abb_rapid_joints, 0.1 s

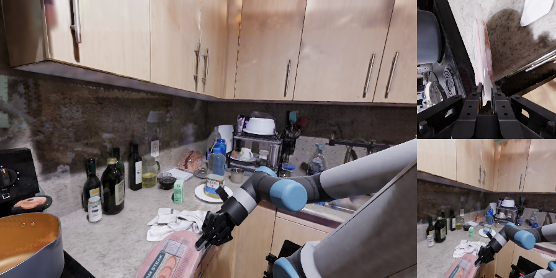R joints -218 -115 153 -114 -40 -16, 350 139 102, 36 70 -62, -30 -55 -78, 11. Camera 107 490 483, 57 -81 -16, -81 -58 6
MoveAbsJ [-217.7,-115.0,152.6,-114.4,-39.5,-16.1], vmax, fine, tool0;
g_MoveTo 10.6;

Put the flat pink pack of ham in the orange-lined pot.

MoveAbsJ [-209.1,-118.2,140.1,-108.4,-43.2,-4.5], vmax, fine, tool0;
g_MoveTo 0.3;
